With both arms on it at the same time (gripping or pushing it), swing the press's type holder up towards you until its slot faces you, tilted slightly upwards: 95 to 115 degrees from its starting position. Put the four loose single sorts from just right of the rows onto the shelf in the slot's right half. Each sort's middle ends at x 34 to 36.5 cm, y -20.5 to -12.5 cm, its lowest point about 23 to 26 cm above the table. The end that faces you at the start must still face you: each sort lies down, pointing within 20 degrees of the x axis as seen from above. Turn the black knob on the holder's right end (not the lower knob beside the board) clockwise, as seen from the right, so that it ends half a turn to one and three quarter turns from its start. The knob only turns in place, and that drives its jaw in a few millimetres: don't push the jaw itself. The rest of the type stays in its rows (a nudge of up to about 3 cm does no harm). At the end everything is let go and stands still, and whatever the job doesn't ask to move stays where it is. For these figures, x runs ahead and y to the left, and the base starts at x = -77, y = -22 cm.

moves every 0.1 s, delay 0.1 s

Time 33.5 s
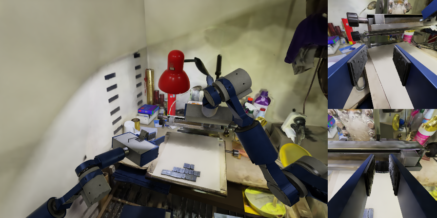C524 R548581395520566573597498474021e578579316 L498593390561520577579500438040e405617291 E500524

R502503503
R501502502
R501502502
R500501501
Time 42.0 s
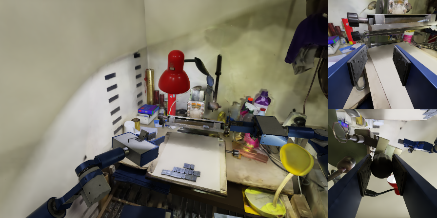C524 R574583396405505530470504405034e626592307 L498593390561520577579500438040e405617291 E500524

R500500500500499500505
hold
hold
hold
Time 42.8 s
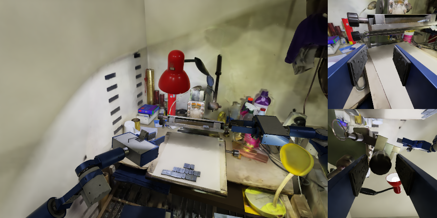C524 R576582395404505529471504404042e627591307 L498593390561520577579500438040e405617291 E500524

R521499493
R514499495
R507499498
R502500499
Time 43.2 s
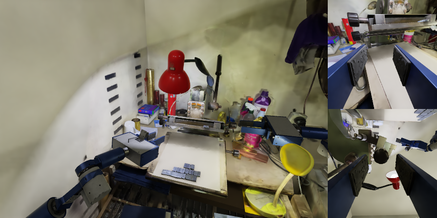C524 R584582392404505529471505404042e631590306 L498593390561520577579500438040e405617291 E500524

hold
hold
hold
hold
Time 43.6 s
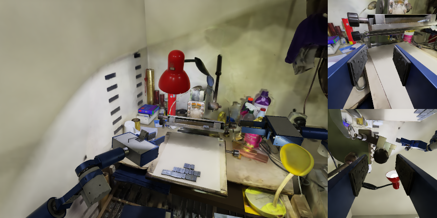C524 R584582392404505529471505404042e631590306 L498593390561520577579500438040e405617291 E500524

hold
hold
hold
hold
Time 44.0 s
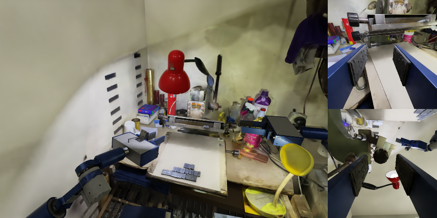C524 R584582392404505529471505404042e631590306 L498593390561520577579500438040e405617291 E500524

hold
hold
hold
hold
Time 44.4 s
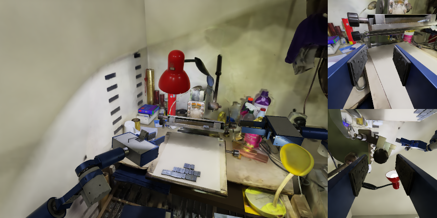C524 R584582392404505529471505404042e631590306 L498593390561520577579500438040e405617291 E500524

done
